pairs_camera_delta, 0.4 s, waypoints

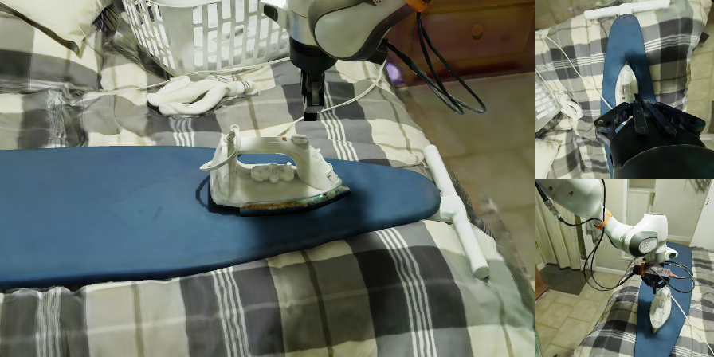R 68 -106 1287, -1 67 74, 4 74 -67, 0. Camera 966, 1 -78 -62

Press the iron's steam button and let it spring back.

position x=-1 y=-3 z=+5 rotation rx=+0.4 ry=-0.3 rz=-0.4
